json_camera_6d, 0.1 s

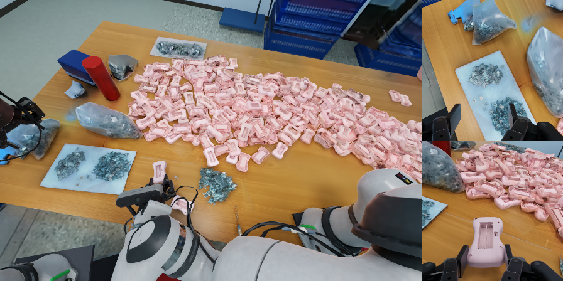R -193 145 624, -10 -47 88, 97 -22 -1, 52. L -491 -13 450, -30 33 89, 51 -73 45, 67. Camera 710, 9 -47 -88
{"right": {"position": [-0.193, 0.145, 0.624], "rotation": [-0.201, -0.854, -0.480, 0.975, -0.224, -0.009], "gripper": 0.052}, "left": {"position": [-0.491, -0.013, 0.450], "rotation": [-0.804, -0.592, -0.052, 0.512, -0.734, 0.446], "gripper": 0.067}}

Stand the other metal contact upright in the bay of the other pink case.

{"right": {"position": [-0.220, 0.154, 0.646], "rotation": [-0.072, -0.841, -0.536, 0.981, -0.158, 0.116], "gripper": 0.012}, "left": {"position": [-0.491, -0.013, 0.450], "rotation": [-0.804, -0.593, -0.053, 0.512, -0.735, 0.445], "gripper": 0.066}}
